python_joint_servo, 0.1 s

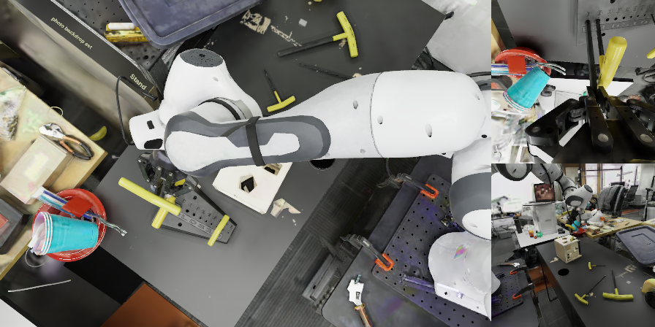R joints -18 39 35 -95 28 129 -105, 657 265 211, -7 68 -73, -100 -10 0, 13. Camera 476 209 1111, 8 -11 -99, -83 -56 0
arm.servo_j([-0.318, 0.686, 0.608, -1.659, 0.483, 2.254, -1.834])
arm.gripper.move(0.013)

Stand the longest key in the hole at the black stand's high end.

arm.servo_j([-0.320, 0.682, 0.608, -1.656, 0.482, 2.247, -1.833])
arm.gripper.move(0.053)
